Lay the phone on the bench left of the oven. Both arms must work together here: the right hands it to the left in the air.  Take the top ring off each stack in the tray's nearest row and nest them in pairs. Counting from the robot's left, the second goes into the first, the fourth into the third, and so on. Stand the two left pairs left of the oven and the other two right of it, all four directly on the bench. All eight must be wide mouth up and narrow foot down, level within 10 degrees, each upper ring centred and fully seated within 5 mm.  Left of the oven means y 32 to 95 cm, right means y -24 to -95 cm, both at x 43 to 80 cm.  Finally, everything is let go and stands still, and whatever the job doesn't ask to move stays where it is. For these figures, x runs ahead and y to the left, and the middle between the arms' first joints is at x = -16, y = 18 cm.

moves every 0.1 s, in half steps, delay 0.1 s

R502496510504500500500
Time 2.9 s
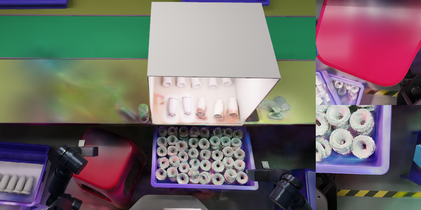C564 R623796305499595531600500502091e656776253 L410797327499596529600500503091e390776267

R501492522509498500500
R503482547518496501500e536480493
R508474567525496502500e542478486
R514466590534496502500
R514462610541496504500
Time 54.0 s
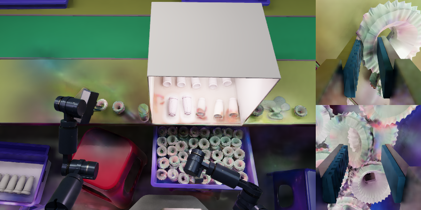C564 R553844310507599491514490402030e603770277 L423782381523590537527458587013e410751296

R501520497 L506524499489476496490
R501518497 L503522501495488498490
R501518497 L500520500
R501516497 L500518500
R502514499 L502516499
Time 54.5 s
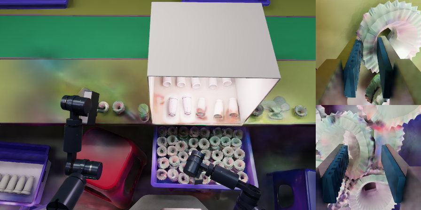C564 R553849310507599490514490402030e603771276 L424788381521592533511464593013e414751297

R502508499500500500470 L500510500
R500502500500500500470
R500500500500500500484
R500500500500500500485
R500500500500500500485
L500500500500500500516
L500500500500500500516
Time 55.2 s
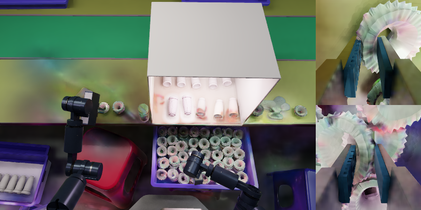C564 R553851310507599490514489402016e603771276 L424789381521592533511464593017e414752296

L500500500500500500507
hold
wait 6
R499492503 L498490496
R500482504 L497478493
R500470509 L494464481500504500500
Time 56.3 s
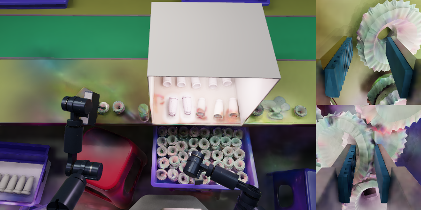C564 R553850309507599490515489402016e603771276 L424788381521592533511464593029e414752296

R499460513500498500490 L492454473500508500500
R491444515501484508490 L504466450503530503500
R483430516504470518490 L517482429506552504500
R478432514506458524490 L522490418506560504509
R474438510510448528490 L523490413509564505509
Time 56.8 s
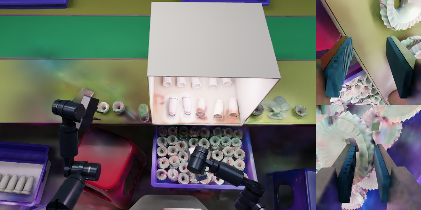C564 R551836313500600493532493406016e607769280 L426779368528591529538461584033e411754295

R474440510513448529490 L526490416512564501506
R475440509514450527490 L527492418513564499500
R474440510518448525490 L534494424517564499505e462528473
R472440510522448525490 L539496430519562498500e455526472
R474440510524452524490e530502500 L546500436520562496506
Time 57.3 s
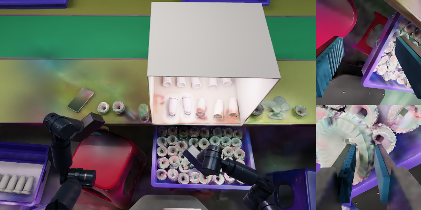C564 R543819315475597500574519436016e618767282 L434777345542588520580453539045e405762288

R473440508526452524490 L552500444522562495505
R475444507525456522490 L558504452524560494505e465516476
R477448508524460520490 L565506458525558491500e461514476
R485464505519474513490 L570510466526558490505
R493480503510486509490 L578512474528558490500
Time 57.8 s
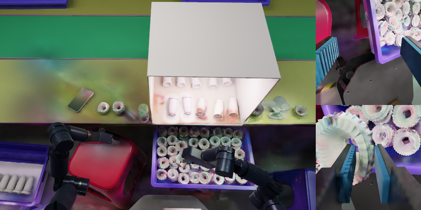C564 R536804318454589507586546478016e625767283 L450778332556582510582447477056e398767282

R496492502503492503490 L582514479532556488505
L587516483534554487500
L589516482534552487505
L589516482535552485500
L588516485537550484505
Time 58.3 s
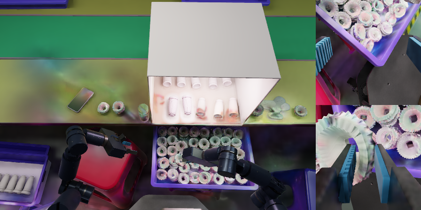C564 R535802318452587508586549484016e627766283 L473781327569573502547457423066e403772279

L588516485538548483500
L596518484539548480505
L599520482539546480500
L598520485532534484500
L595522486525524487500
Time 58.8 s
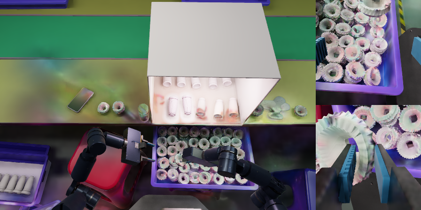C564 R535802318452587508586549484016e627766283 L499786322579561493500488401074e412776276

L583522489516516493500
L573520492509510496500
L552514494505506496500
L531508497
L513504499
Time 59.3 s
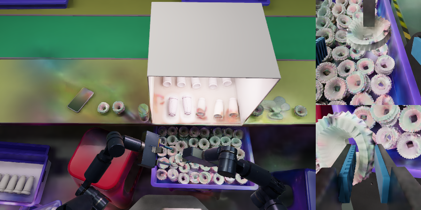C564 R535802318452587508586549484016e627766283 L517791320582557490488500401074e421777275

hold
hold
hold
L509508500
L519514498501500502500
L528520499
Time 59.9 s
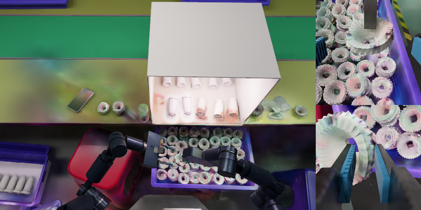C564 R535802318452587508586549484016e627766283 L520793320582557490488500401074e423777275

L532526499501500502500
L530522498
L525516498
L523516497
L523516497
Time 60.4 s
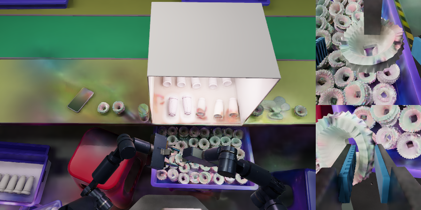C564 R535802318452587508586549484016e627766283 L527799320581558490488500401074e427777274

L519514498
L516512497
L510506498501500502460
L502500499501500502460
L501498502500500500460
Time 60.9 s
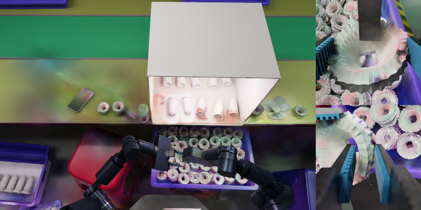C564 R535802318452587508586549484016e627766283 L531802319580559490488500401059e430778273

L500500500500500500460
L500500500500500500460
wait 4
R500500500500500500514
R500500500500500500514
R500500500500500500505
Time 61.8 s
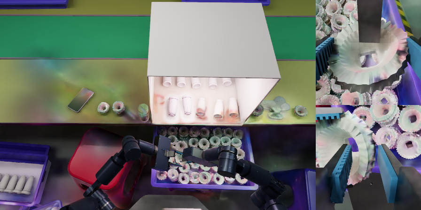C564 R535802318452587508586549484027e627766283 L531802319580559490488500401059e430777273

hold
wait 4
R504490500
R510482498
R523470497
R535460495
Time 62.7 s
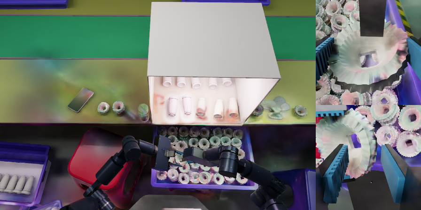C564 R537799318452587507586549484030e628765283 L531802319580559490488500401059e430778273

R559484495502494495500 L490498502500498500490
R580510493502488490500 L481494506499496503490
R602522492501486487500 L459488512498490505490
R616526490500486485500 L439482516499486507490
R622528489500484485500 L417476524500480509490
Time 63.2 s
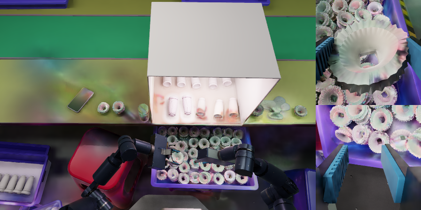C564 R557799316458591505590542494030e640763281 L526799321580560494494499400059e426778273

R625530490500484485500 L399470530499476512490
R622528489498484486500e564498461 L389468532499474512490
R622528489498482486500e558496459 L385468532500472511490
R624530488497484488500 L383466532500470509490
R624528488497484488500 L383466532499470507490
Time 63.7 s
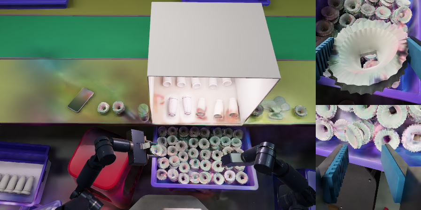C564 R591806313470595498595530511030e658761272 L497790329573567512519498402059e413779272

R621534487496484486500 L385464532501470506490
R618540489496484486500 L386464533502470505490
R601556490497486488500 L384464534503470503490
R585572489498488490500 L383464532503470503490
R554572489498494495500 L387466542503470501490
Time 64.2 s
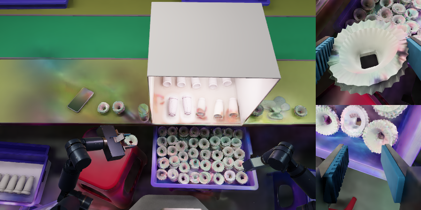C564 R619816310481598492595520524030e671758262 L468781337564570532544500410059e401778271

R527568492498498496500 L390468549504468500490
R511550495 L400470565505466498490
R501530497 L408472578506466495490
R500514500 L422478594508466494490e505490515
Re509486505 L434482606508468492490e514488522
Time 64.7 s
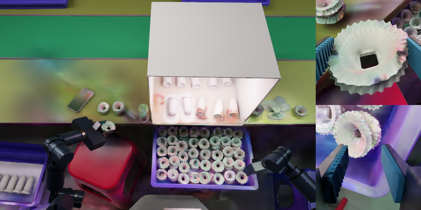C564 R627831309485598490595517527030e672760256 L437772356550567555572503431059e392774271

Re511482506 L452486609509470491490
L463490608509472491490
L475500590508480492490
L482504574506484493490
L490510542503490497490
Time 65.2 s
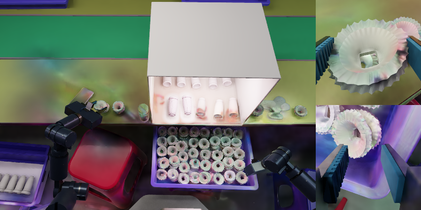C564 R627832308485598490595517527030e673758257 L426771383539559571587501451059e397771277

Re509484505 L497514517
Re509484505 L499510507
hold
hold
hold
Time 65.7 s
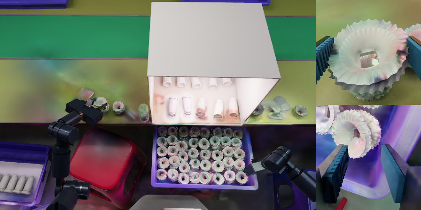C564 R627832308485598490595517527030e674756257 L425772387538558572589501453059e398771277

hold
R497510499 L500508500
R496522500 L500518500
R493530499498498501500 L502530499501502502490
R490536498 L502536499502504504490
R493530499 L499530498
